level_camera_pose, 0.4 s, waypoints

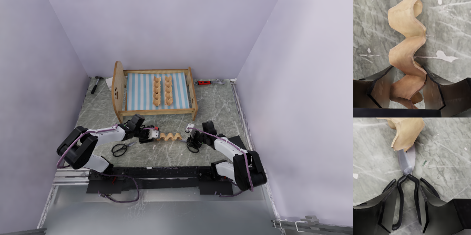R 147 955 386, -65 71 26, 40 2 92, 34. L -102 951 411, 67 73 15, 2 19 -98, 43. Camera 974, 5 86 51, 100 -6 0
R537739347435571526540502592034 L475738353567573515502519402043

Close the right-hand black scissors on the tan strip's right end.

R537738347436572528542501591054 L475738353567573515502519402040
